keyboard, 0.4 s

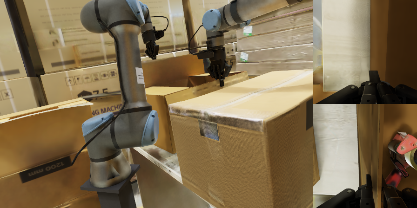R 280 161 978, -1 100 1, -55 -1 83, 12. L -9 4 1238, 8 99 -11, 55 -14 -82, 1. Camera 389, -4 20 98, 98 18 0

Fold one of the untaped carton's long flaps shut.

R> x12 L> d32 f4 s48 x1
